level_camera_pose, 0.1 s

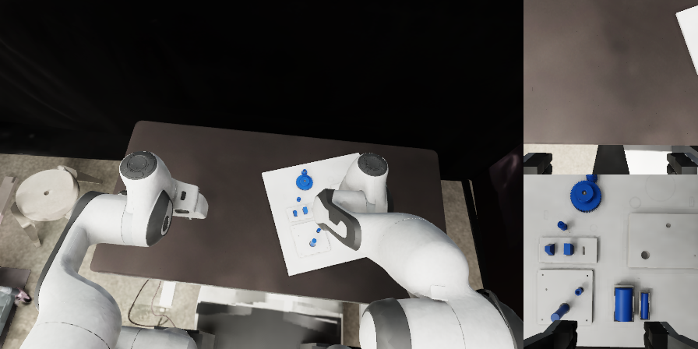R 266 1006 383, 0 100 0, 97 0 24, 46. L -223 879 315, 0 100 1, 99 0 -10, 78. Camera 1189, 1 90 44, 100 -1 0
R567751346500600500597500524046 L444720329500600501599500490078

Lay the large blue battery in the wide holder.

done
